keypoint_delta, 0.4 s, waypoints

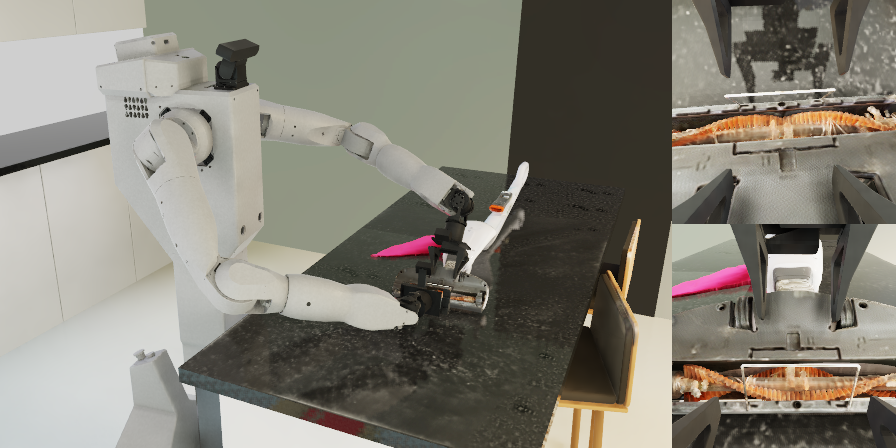R 263 828 1712, 42 17 89, 90 -1 -43, 89. L 307 801 1790, -27 81 -51, -88 0 47, 61. Base. Camera 885, 0 34 94, 100 0 0

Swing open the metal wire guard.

R490482487509502502510519485 L503499504497502503506503501 B500500500
